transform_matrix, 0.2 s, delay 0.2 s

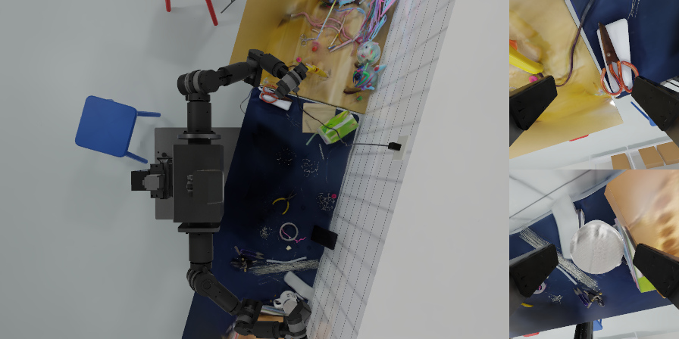R 382 -597 162, 1 0 -100, -63 -78 -1, 86. L 361 419 128, -8 2 -100, -68 -73 4, 86. Camera 176 91 1990, 2 -3 -100, 100 -1 2
right matrix: 0.779 -0.626 0.015 0.382 -0.626 -0.779 0.004 -0.597 0.009 -0.012 -1.000 0.162; gripper: 0.086
left matrix: 0.730 -0.678 -0.082 0.361 -0.679 -0.734 0.020 0.419 -0.074 0.041 -0.996 0.128; gripper: 0.086

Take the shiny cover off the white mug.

right matrix: 0.767 -0.642 0.007 0.381 -0.642 -0.767 0.003 -0.595 0.004 -0.007 -1.000 0.154
